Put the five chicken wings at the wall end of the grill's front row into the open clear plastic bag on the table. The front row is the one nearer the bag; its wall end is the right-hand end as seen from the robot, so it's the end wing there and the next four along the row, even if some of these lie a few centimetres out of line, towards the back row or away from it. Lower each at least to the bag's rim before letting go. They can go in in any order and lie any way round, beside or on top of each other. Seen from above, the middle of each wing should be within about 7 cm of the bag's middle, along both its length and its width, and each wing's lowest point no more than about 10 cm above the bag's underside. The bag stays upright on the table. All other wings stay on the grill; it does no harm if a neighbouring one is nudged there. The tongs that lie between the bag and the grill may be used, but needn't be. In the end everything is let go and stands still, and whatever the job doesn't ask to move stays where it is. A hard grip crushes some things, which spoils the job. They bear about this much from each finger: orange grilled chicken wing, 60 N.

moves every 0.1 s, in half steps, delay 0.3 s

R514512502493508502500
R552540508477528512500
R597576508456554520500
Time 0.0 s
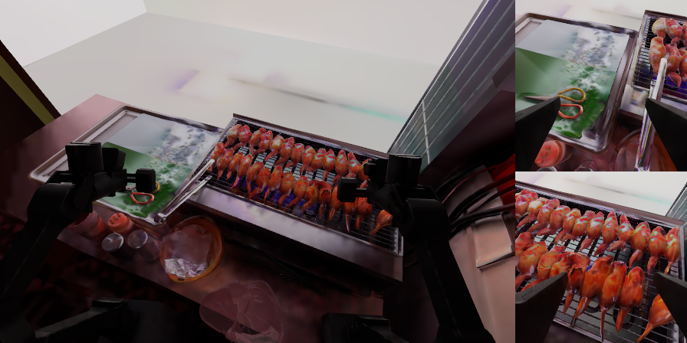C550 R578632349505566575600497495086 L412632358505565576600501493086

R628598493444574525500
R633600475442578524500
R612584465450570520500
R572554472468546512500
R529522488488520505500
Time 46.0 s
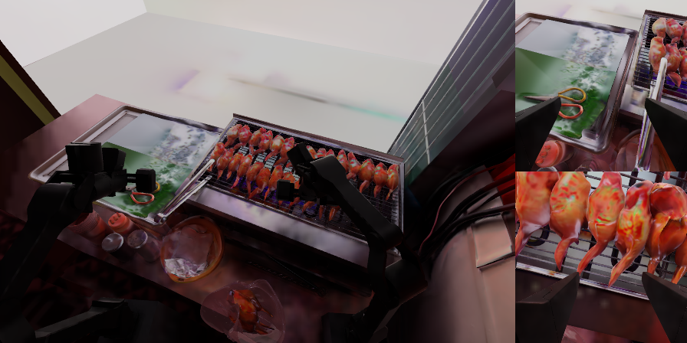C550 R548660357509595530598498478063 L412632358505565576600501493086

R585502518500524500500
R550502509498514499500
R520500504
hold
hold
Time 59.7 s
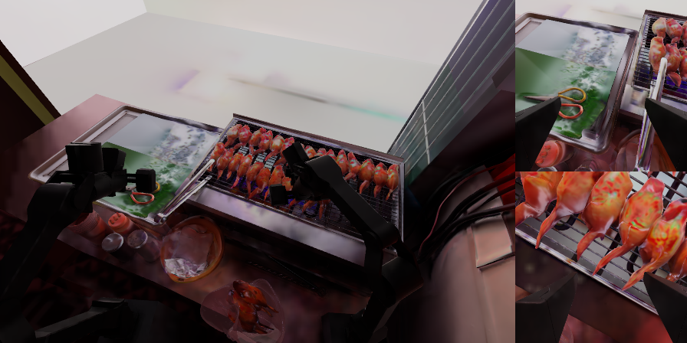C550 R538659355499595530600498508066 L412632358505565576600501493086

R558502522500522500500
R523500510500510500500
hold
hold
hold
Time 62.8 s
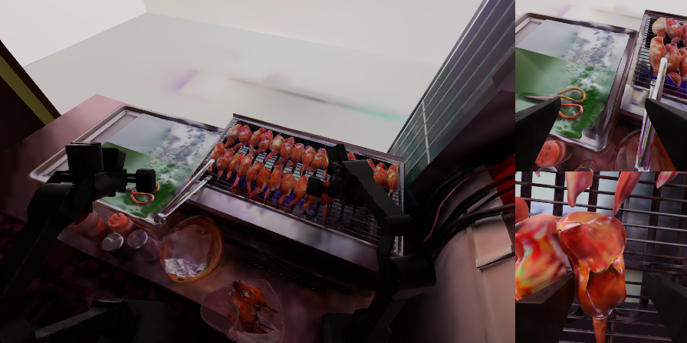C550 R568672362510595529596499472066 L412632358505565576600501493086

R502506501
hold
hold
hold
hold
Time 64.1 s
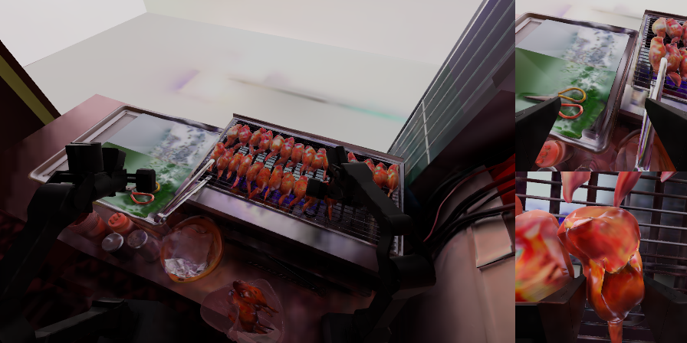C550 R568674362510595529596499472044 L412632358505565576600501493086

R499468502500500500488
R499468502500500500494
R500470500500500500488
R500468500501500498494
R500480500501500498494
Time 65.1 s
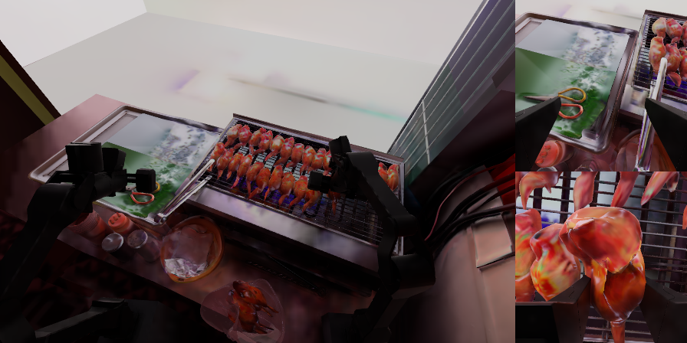C550 R568663362510595529596498472034 L412632358505565576600501493086

R500470500
R500480500
R500492503
hold
hold
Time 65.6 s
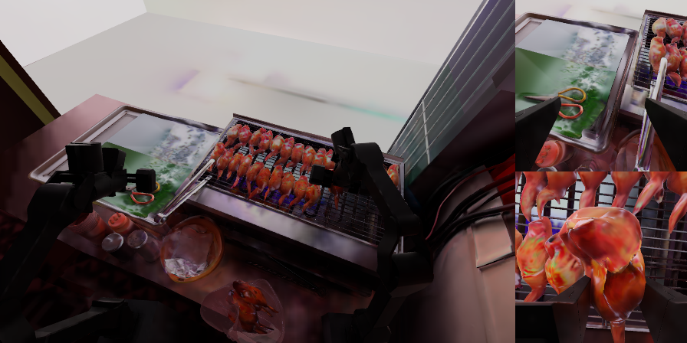C550 R568656363510595529596498472034 L412632358505565576600501493086

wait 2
R491500498500498500500
R467502492500490500500
R432506483500480500500
R400508471500470500500
R376508456500462500500
R361512440499456502500
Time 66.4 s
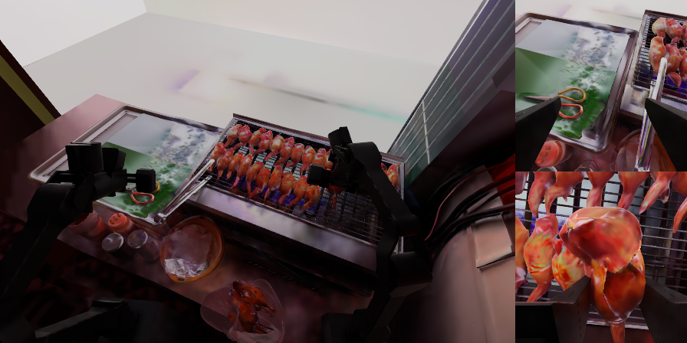C550 R562656361509595529598498478034 L412632358505565576600501493086

R353514419499450502500
R351516400500444500500
R356518382500442500500
R368518369502442501500
R386520360500442500500
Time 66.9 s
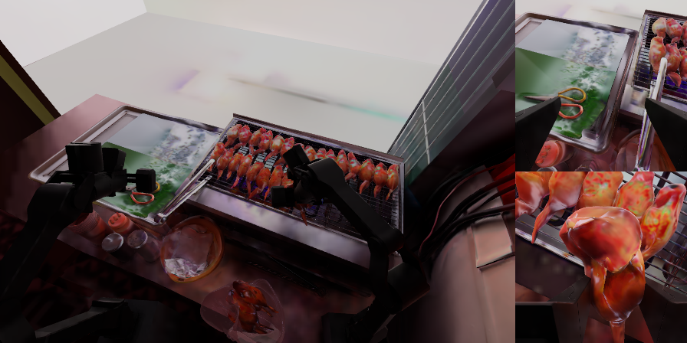C550 R531659347498595530599498513034 L412632358505565576600501493086

R405520356500444500500
R425520358500446500500
R444518366500452500500
R459516382500458500500
R473514403500466500500
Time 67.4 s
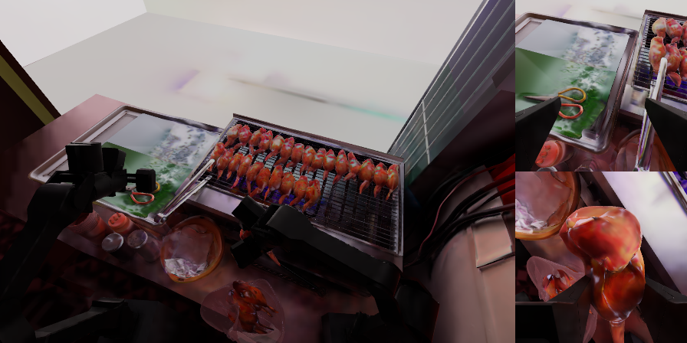C550 R501664310482595525578499563034 L412632358505565576600501493086

R485510429500474500500
R494506458500484500500
R499502483500494500500
R498500496
hold
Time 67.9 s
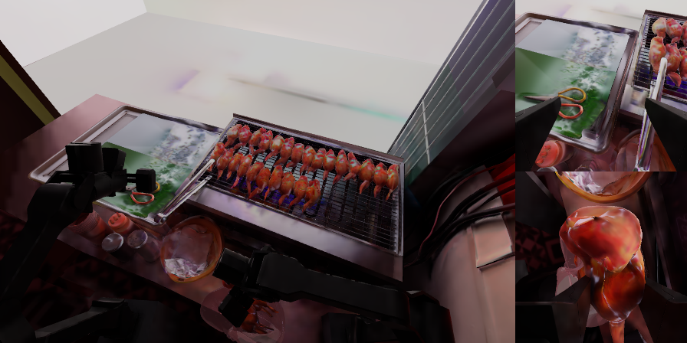C550 R495667289476595519559498581034 L412632358505565576600501493086

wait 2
R499510502
R493532502
R490564502
R490588502
R496598499
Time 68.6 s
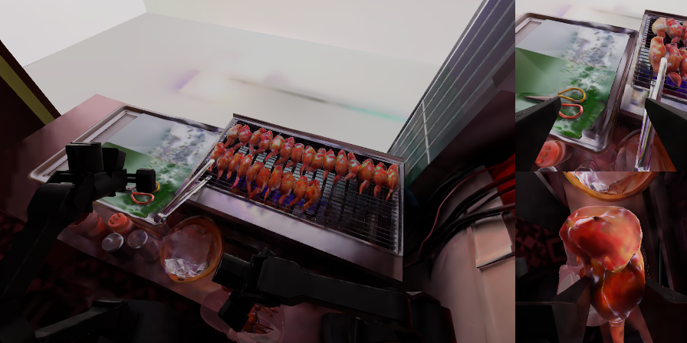C550 R494668288476595519558498582034 L412632358505565576600501493086

R503600497
R510592495500502500500
R512574495
R511544496
R508520497
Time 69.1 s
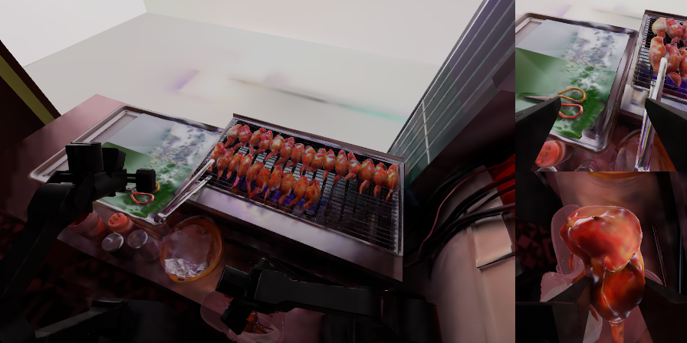C550 R494690287476595519558498582034 L412632358505565576600501493086

R504508498
R503506497
R503504497
R504504498
R504504498
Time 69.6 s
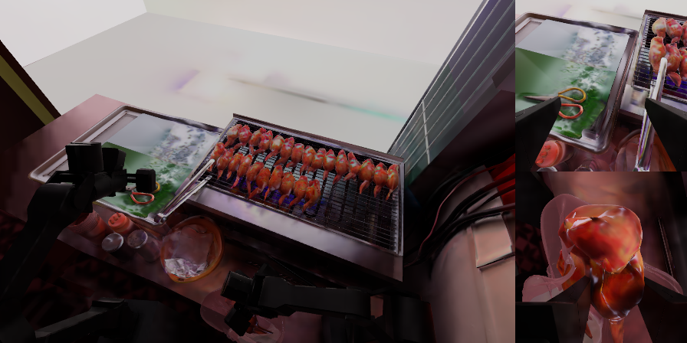C550 R495697288475595520559498581034 L412632358505565576600501493086

R504504498
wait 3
R500500500500500500528
R498498499500500500528
R500498500500500500518
R496496502
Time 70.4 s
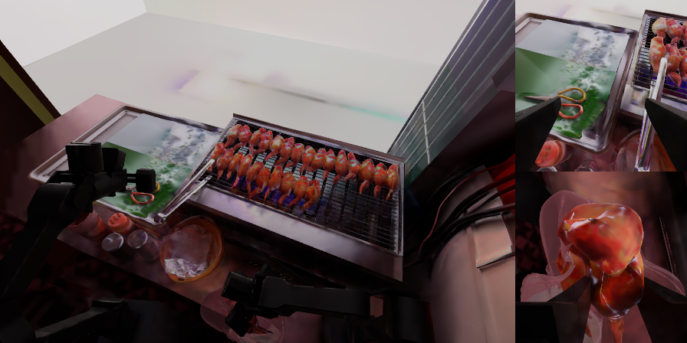C550 R495698287476595520559498581043 L412632358505565576600501493086

R497496500
R497496500
hold
hold
R499492502
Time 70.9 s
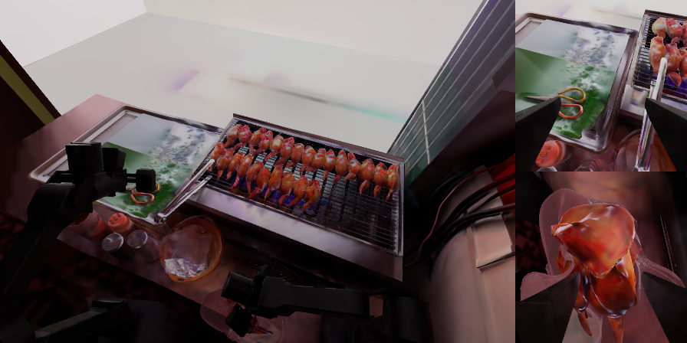C550 R495698287476595519559498581061 L412632358505565576600501493086

R495470503
R492442509
R494418510
R501402511
R508400507
R516406503
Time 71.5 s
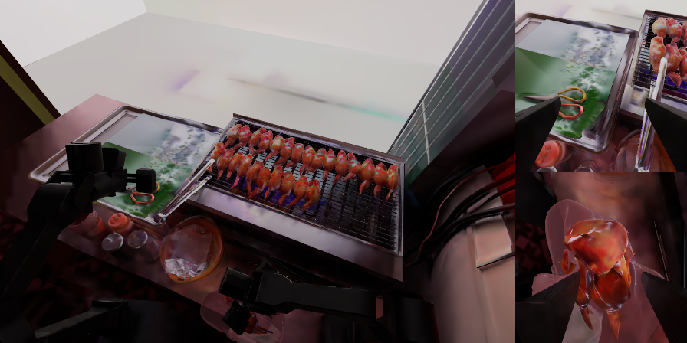C550 R494690288476595519559498581061 L412632358505565576600501493086

R517422502
R513450501
R506480500
hold
hold
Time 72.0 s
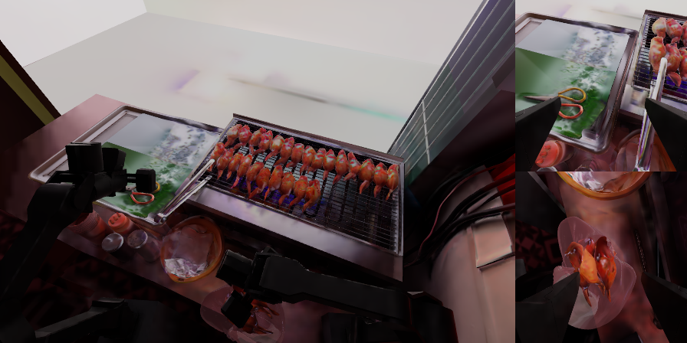C550 R496667290476595520559498581061 L412632358505565576600501493086

hold
hold
hold
hold
hold
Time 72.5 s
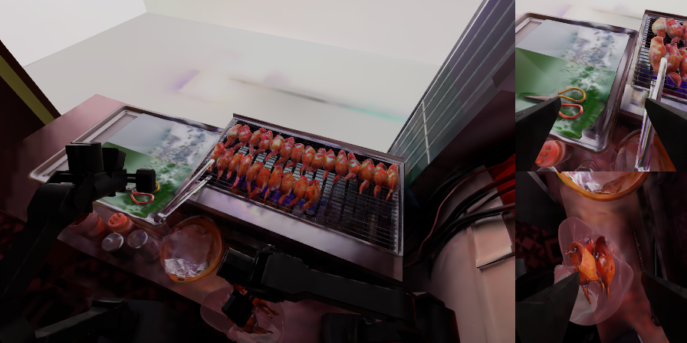C550 R496667290476595520559498581061 L412632358505565576600501493086

hold
hold
hold
hold
hold
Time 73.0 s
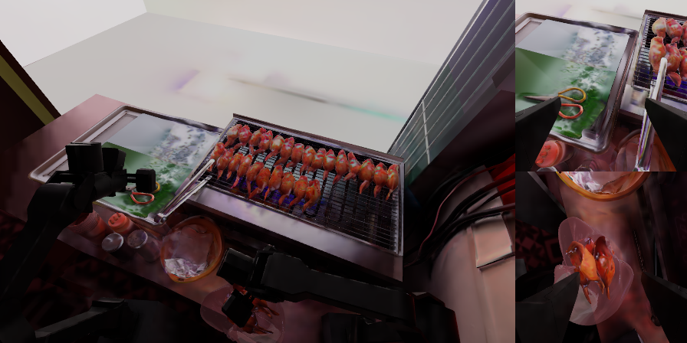C550 R496667290476595520559498581061 L412632358505565576600501493086

hold
hold
hold
hold
hold
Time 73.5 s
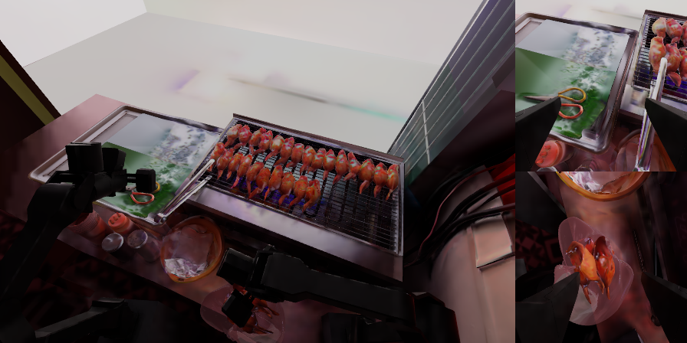C550 R496667290476595520559498581061 L412632358505565576600501493086

done
